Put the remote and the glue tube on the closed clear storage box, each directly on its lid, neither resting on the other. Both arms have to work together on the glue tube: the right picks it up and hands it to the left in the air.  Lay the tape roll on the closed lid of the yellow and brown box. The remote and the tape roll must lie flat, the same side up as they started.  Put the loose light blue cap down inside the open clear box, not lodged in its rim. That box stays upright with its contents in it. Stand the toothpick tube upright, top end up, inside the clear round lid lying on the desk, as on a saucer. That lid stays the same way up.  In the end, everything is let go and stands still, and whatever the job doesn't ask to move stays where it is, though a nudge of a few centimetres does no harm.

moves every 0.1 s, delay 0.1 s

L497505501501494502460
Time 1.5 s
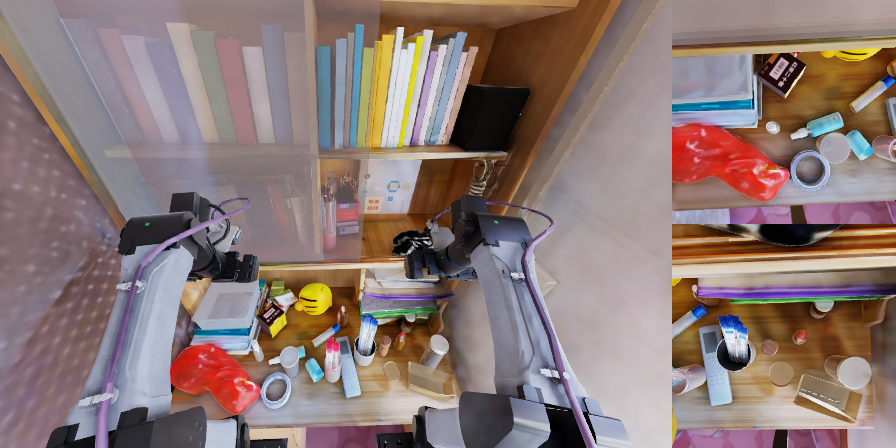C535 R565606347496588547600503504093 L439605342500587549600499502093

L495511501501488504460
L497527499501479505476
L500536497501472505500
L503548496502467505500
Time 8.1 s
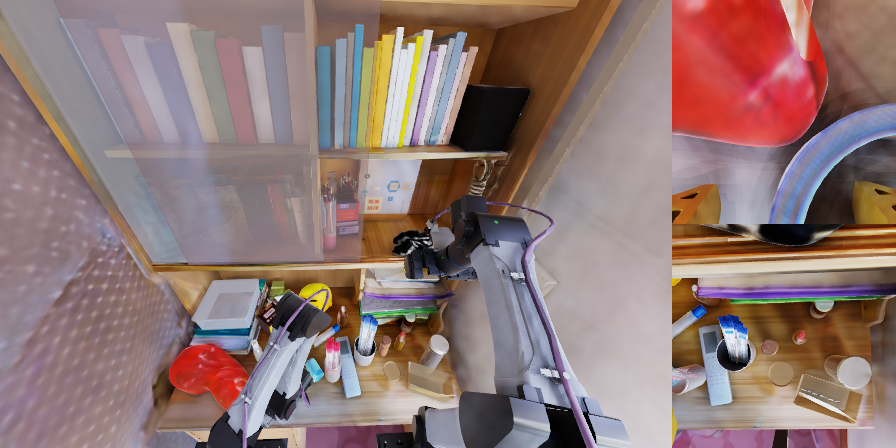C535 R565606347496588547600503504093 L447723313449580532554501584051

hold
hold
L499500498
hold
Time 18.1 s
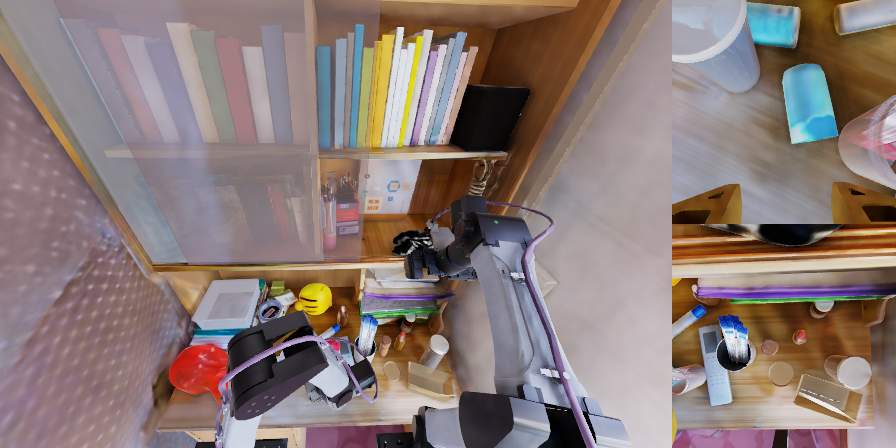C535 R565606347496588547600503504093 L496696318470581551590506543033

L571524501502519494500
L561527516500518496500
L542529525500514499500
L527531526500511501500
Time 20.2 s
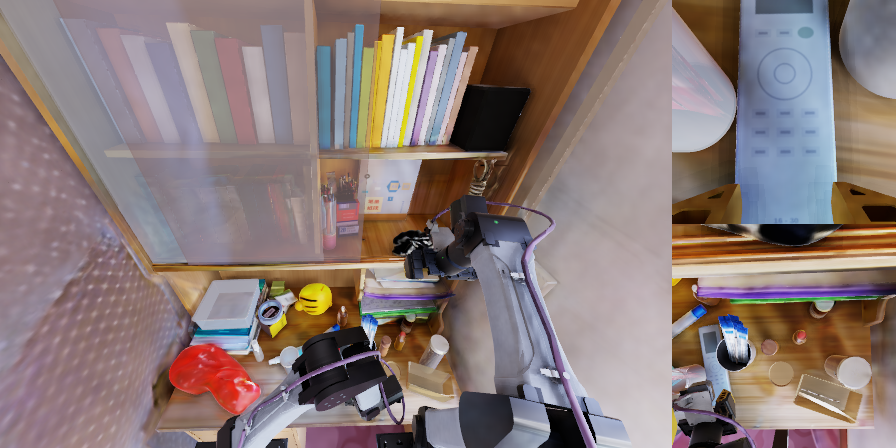C535 R565606347496588547600503504093 L519715326486580558598502521052

L497501499499500501525
L497501499499500501505
L498501499
L498501499
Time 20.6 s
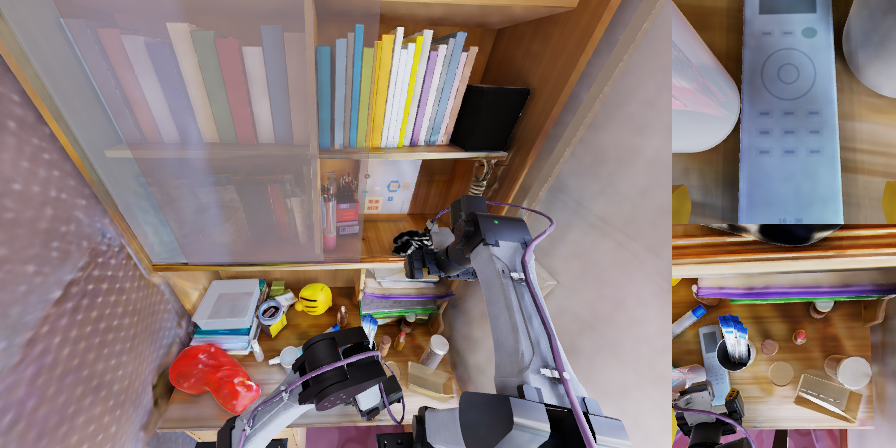C535 R565606347496588547600503504093 L519715326485580558598503521076

L499501499
hold
L502505502502500498500
L505509505505500496500
L505515506505501496500
L507517507506501495500
L505516505504501495500
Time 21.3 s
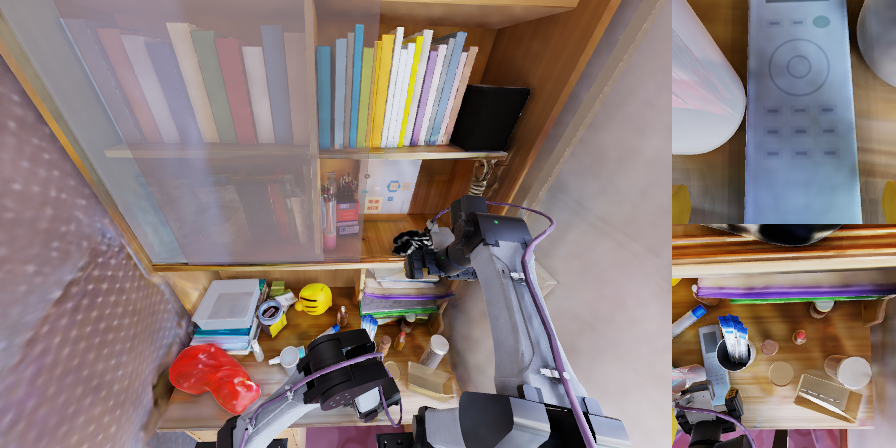C535 R565606347496588547600503504093 L517720326484579559598504520076

L504515503503501496500
L505508503502500496500
L507503503502500496500
L507501503502500496500
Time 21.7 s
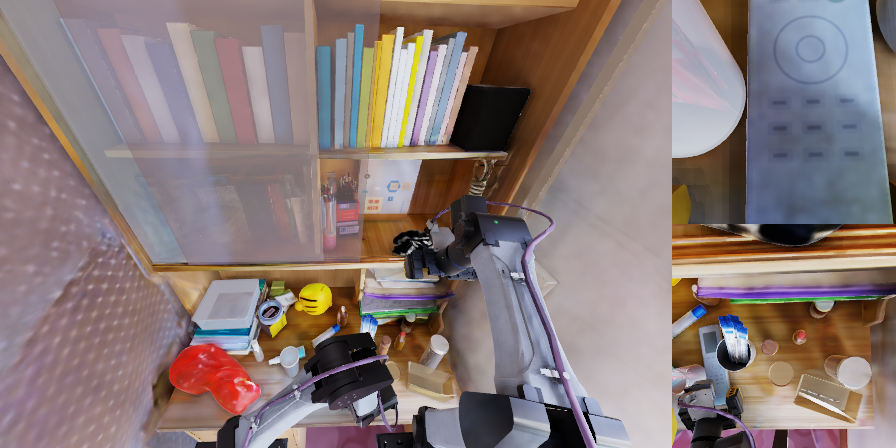C535 R565606347496588547600503504093 L516723325485579560598504520076

L507501503502500496500
L507501503502500496500
L506501502501500496500
L505501502501500497500
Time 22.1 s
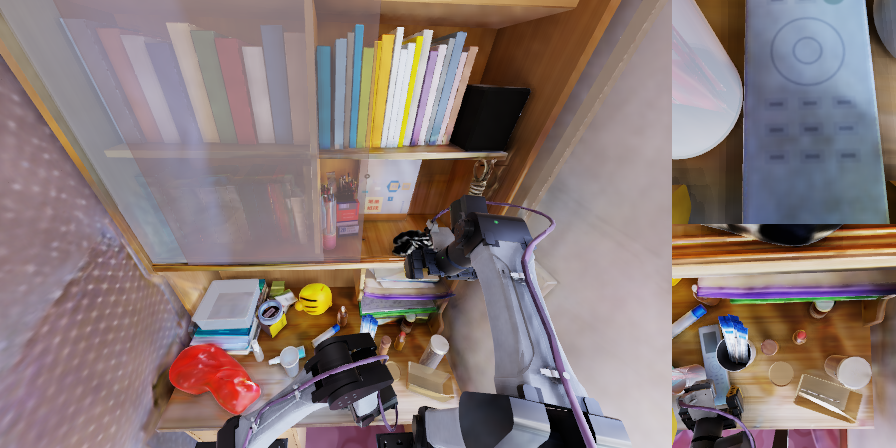C535 R565606347496588547600503504093 L517724326486578560598503520076

L504500501
L502500500
hold
hold
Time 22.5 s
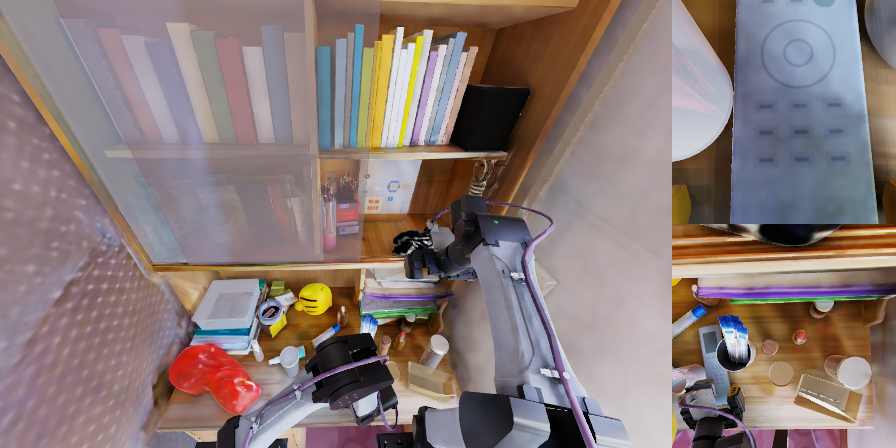C535 R565606347496588547600503504093 L518724326487578561598501520076

hold
hold
L502500500500500499460
L504499501500500498460
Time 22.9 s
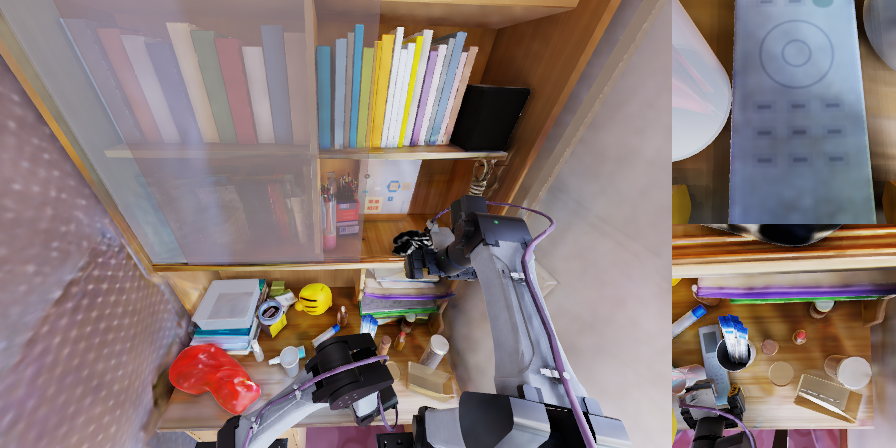C535 R565606347496588547600503504093 L518724326487578561598501520058

L504499501500500498460
L504500501500500498460
L504500501500500498460
L504500501500500498460
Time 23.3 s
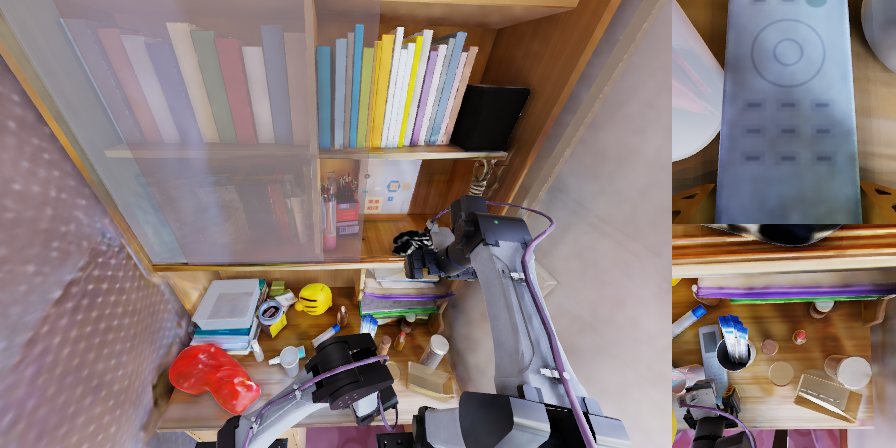C535 R565606347496588547600503504093 L518724326487578561598501520051

L504500501
L503500501
L498489499502499501490
L493479498504497504490
L496470500505495504490
L499461502507493503490
L504456505508492501490
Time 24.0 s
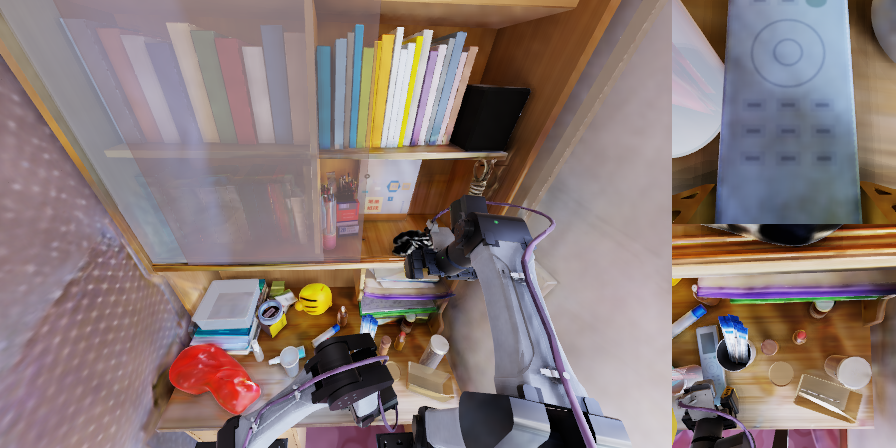C535 R565606347496588547600503504093 L516722325484578560598504522051

L507455507509492501490
L507456508509492501490
L505457507509492502490
L503454506509493503490
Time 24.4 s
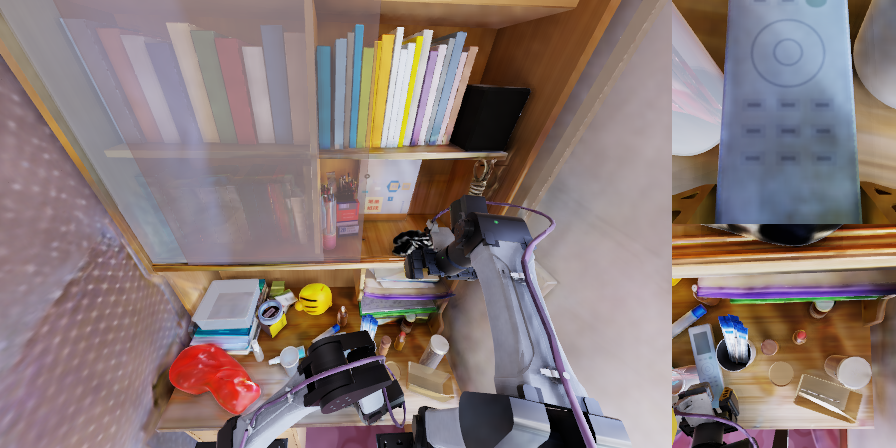C535 R565606347496588547600503504093 L518714326480576562596503528051

L503451507509493504490
L504444508510496504490
L504438508510498504490
L505431508510501503490
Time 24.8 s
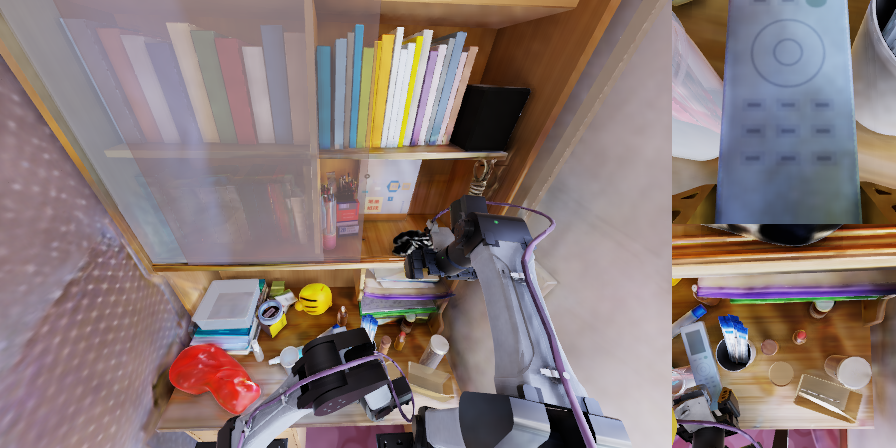C535 R565606347496588547600503504093 L519705327476573564595504531051

L508426508509503501490
L505421510508506500490
L501417512507508501490
L493423512503510501490
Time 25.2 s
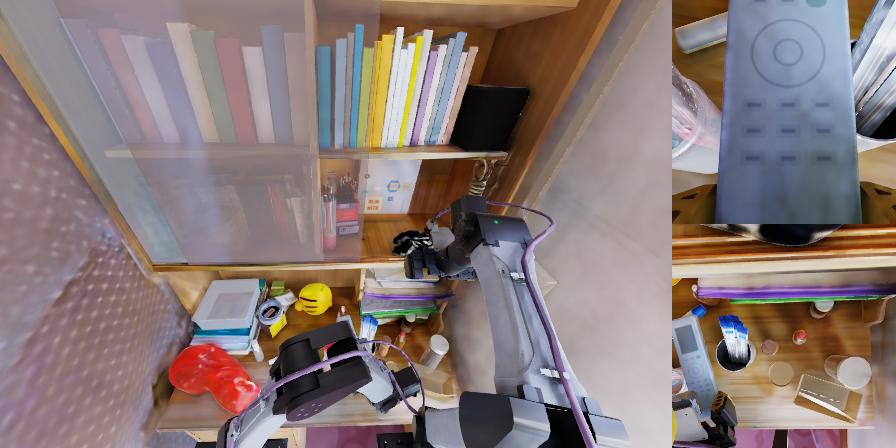C535 R565606347496588547600503504093 L524687329482571568596498527051

L484433511499510501490
L465449518495508502490
L454461523493507501490
L439474526491507503490
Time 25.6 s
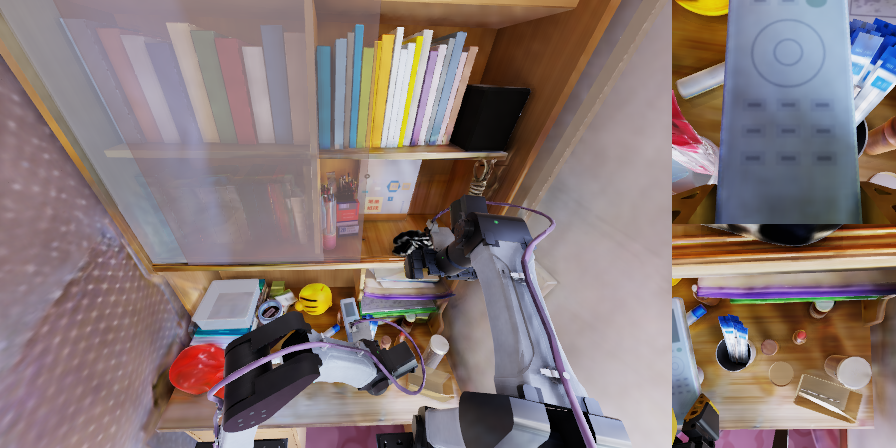C535 R565606347496588547600503504093 L516671335489573567598496521051

L432481527490507503490
L430485529491508502490
L431487530493509501490
L433486530496512500490
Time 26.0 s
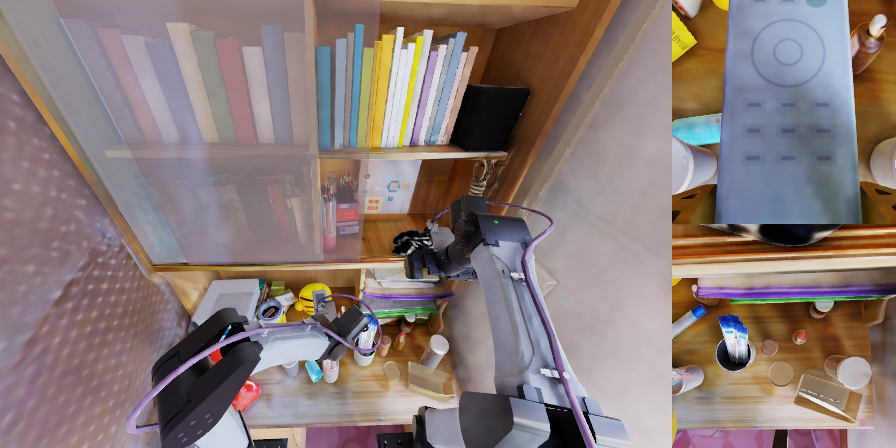C535 R565606347496588547600503504093 L489669343484581557597504523051

L435485530499514499490
L435482529503515499490
L436480529506516499490
L437478526509516499490
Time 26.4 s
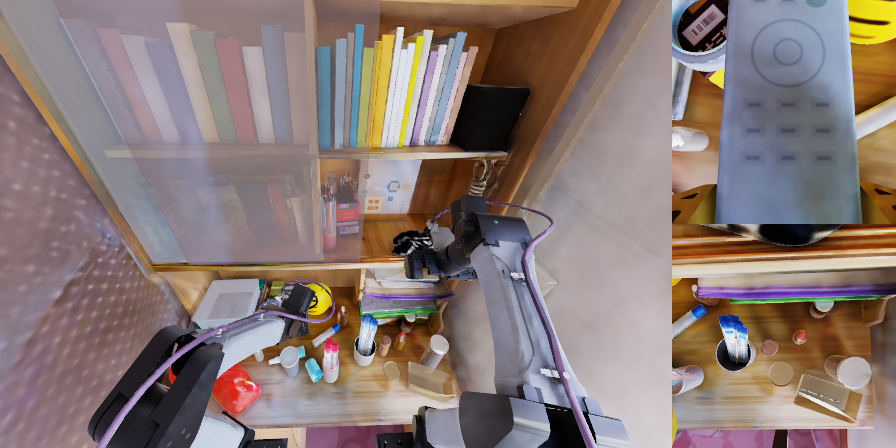C535 R565606347496588547600503504093 L461669349484585551598507520051

L437477525512516499490
L436480522513515500490
L436482520514515500490
L433481522515516500490
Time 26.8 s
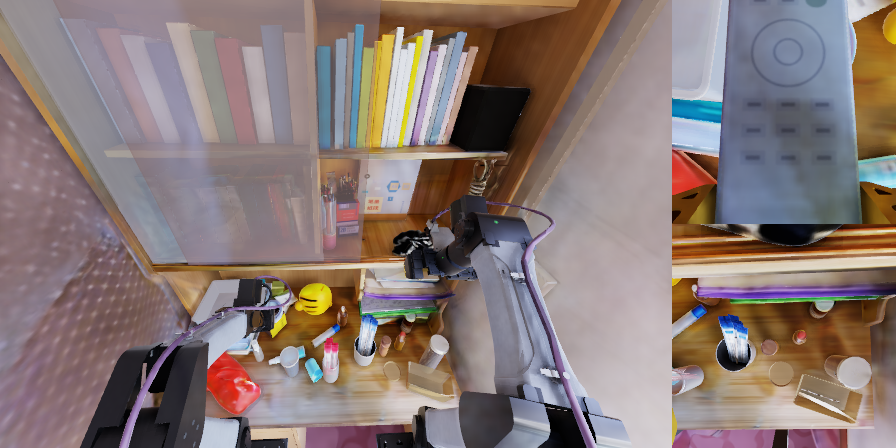C535 R565606347496588547600503504093 L434669351485584553598506518051

L430483523514516500490
L431484526511516498490
L431479532512516497490
L434479537512515498490
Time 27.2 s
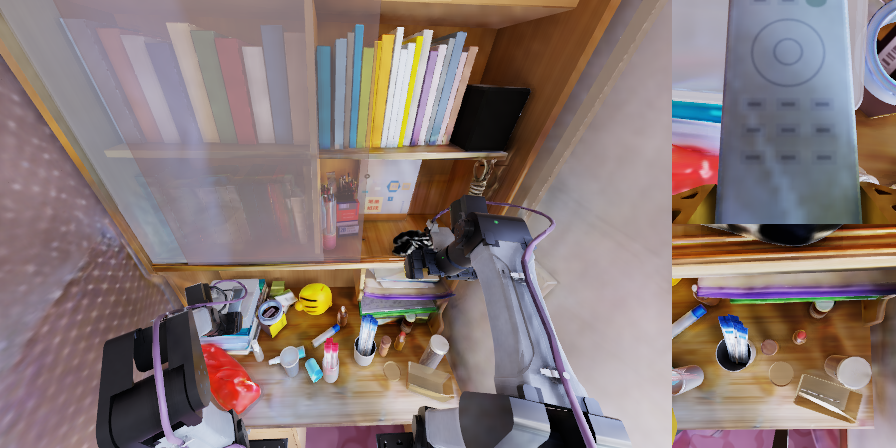C535 R565606347496588547600503504093 L408672352490584554599502515051

L439485534510514498490
L458493527508511498490
L473498521507508498490
L491494514506507498490
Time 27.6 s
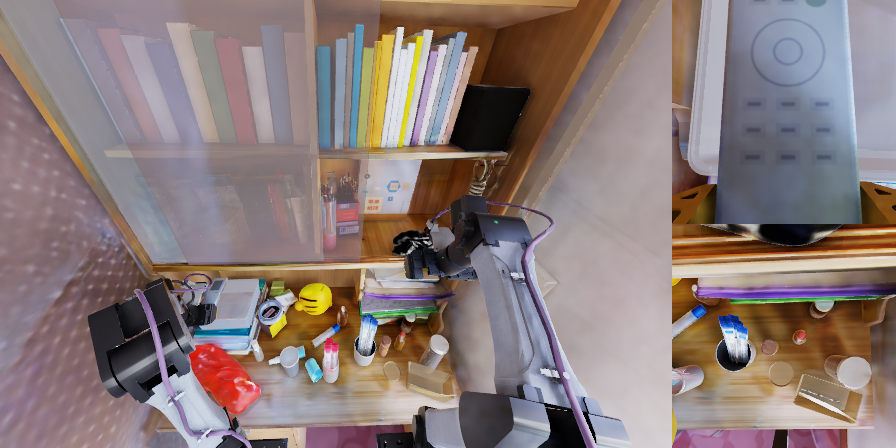C535 R565606347496588547600503504093 L389675358493583556599501510051

L498488513507506498490
L499482513508505499490
L498479513508504499490
L498480512508503499490
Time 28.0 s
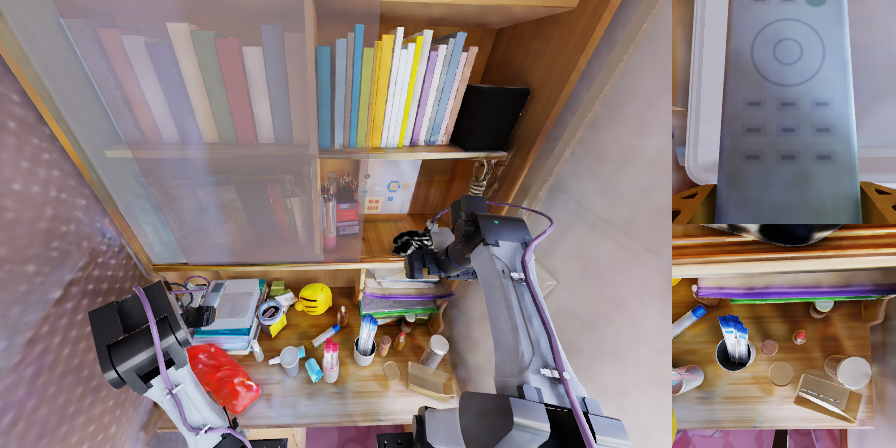C535 R565606347496588547600503504093 L389677359495583555600500508051

L498480512508503499490
L499483510507503499490
L500487507505502499490
L501491504503501500490
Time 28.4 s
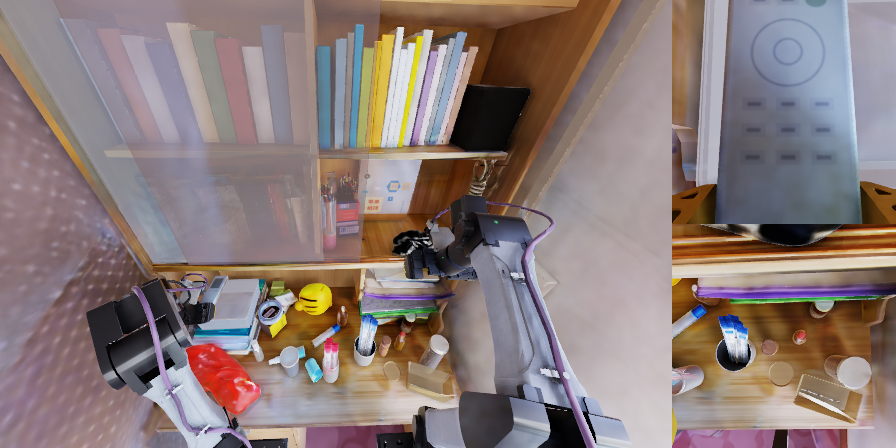C535 R565606347496588547600503504093 L389674361497580560600499506051

L501494502
L501496500
L500496500
L500496500
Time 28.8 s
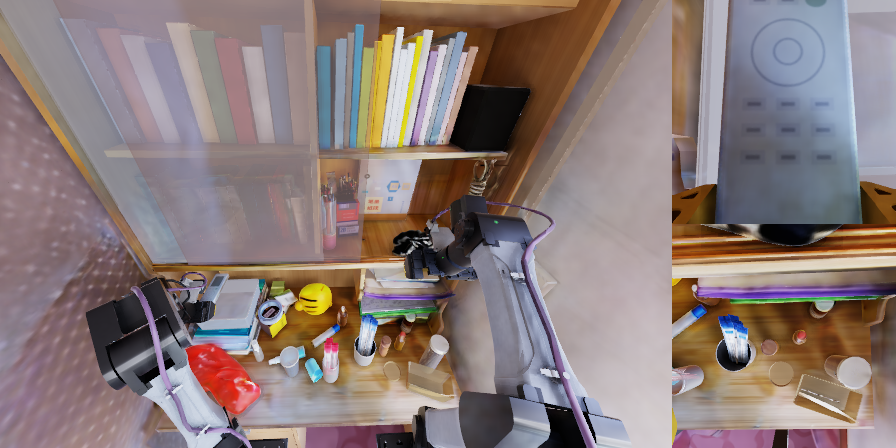C535 R565606347496588547600503504093 L389673362498580561600499505051

L500496500
L500496500
L500497500
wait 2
L501502499
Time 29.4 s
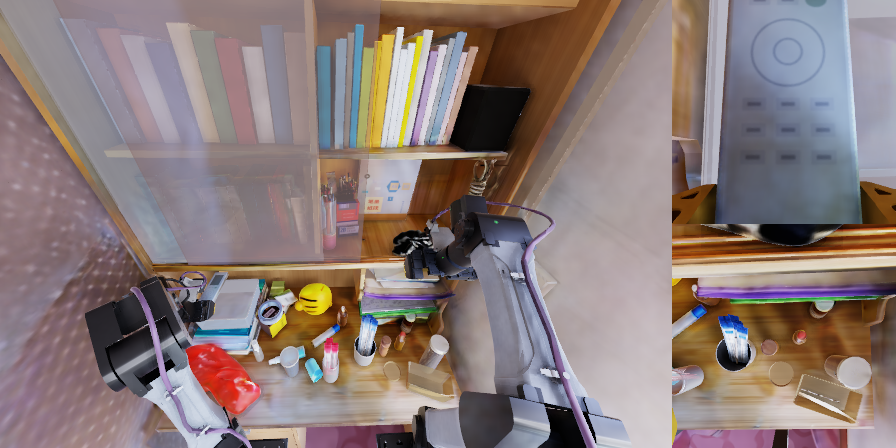C535 R565606347496588547600503504093 L389672362497579561600499505051

hold
L500502499
L501502499
L501502499
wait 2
L499509500
L499516500501499500490
L499524500
L499531500
L499530501500499499490
L499529501498499498490
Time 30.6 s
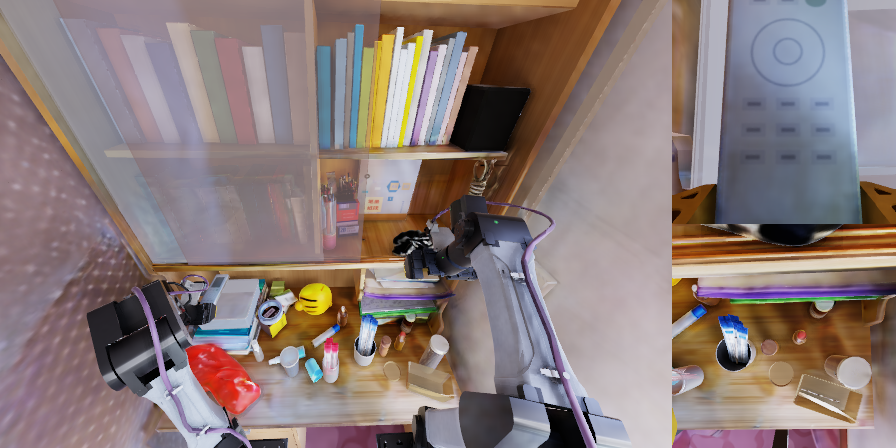C535 R565606347496588547600503504093 L389676361497579562600500505051

L499523500498499497490
L499518501
L498516501
L498515501
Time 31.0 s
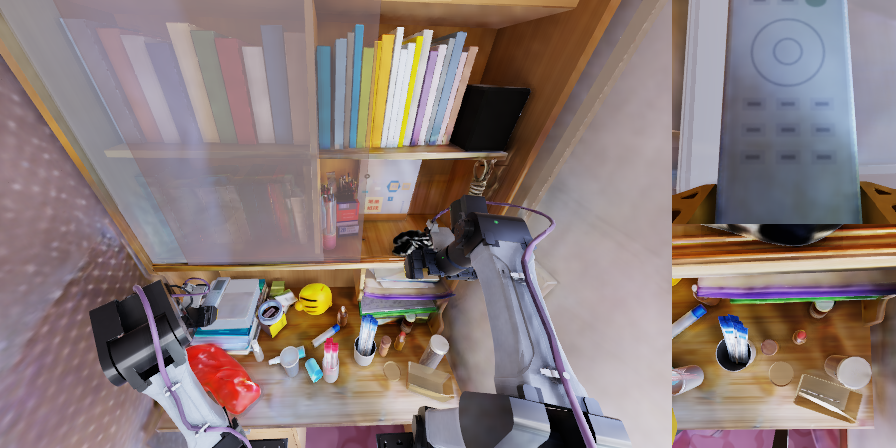C535 R565606347496588547600503504093 L390678361498579561600499505051

L498515501
L498515501
L499512501
L498506501
L499501501
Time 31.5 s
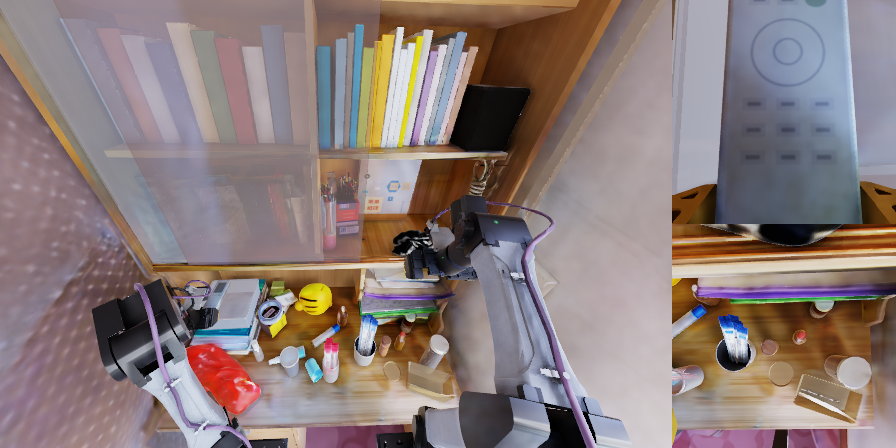C535 R565606347496588547600503504093 L389681361498580560600498505051

hold
hold
hold
R500500500500500500460 L500500500500500500514
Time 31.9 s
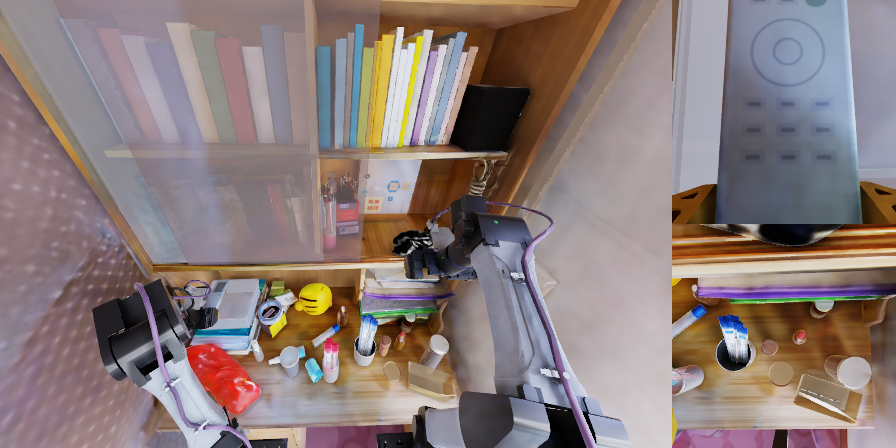C535 R565606347496588547600503504093 L389682361498580560600498506051

R500500500500500500460 L500500500500500500512
R500500500500500500479 L500501500500500500510
hold
L501501498
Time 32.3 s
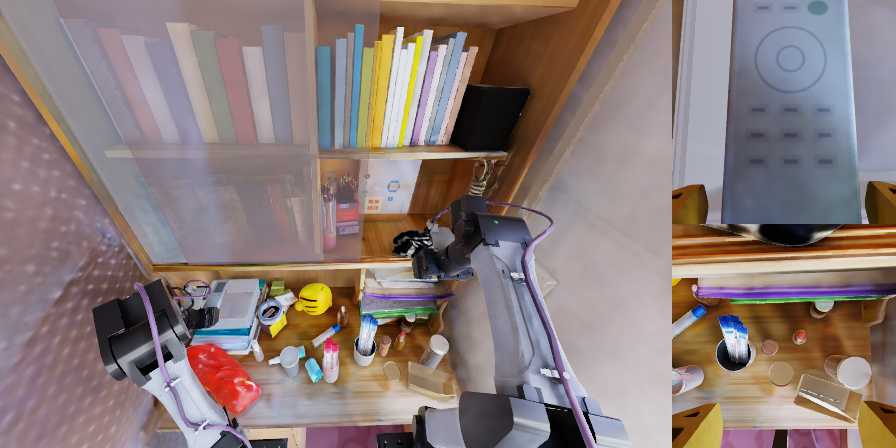C535 R565606347496588547600503504053 L389681362498579561600498506062

L501502498
L501502498
R498504498500496496500 L505496490499501498500
R496509495499491492500 L508490482498501496500
R488521489496483487500 L509481475498501496500
R482527485495476483500 L510472471498502497500
R476534487495470479500 L510465473499503498500
